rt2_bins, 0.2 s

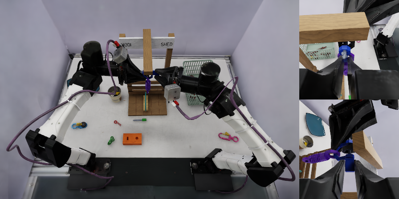R 244 -21 443, 28 96 -10, 44 -3 90, 16. L 262 33 411, -5 -100 -3, -100 5 0, 6. Camera -165 14 956, 51 -1 -86, 0 -100 1

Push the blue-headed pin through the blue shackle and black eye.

0 129 128 131 130 175 128 255 128 128 128 128 128 128 255
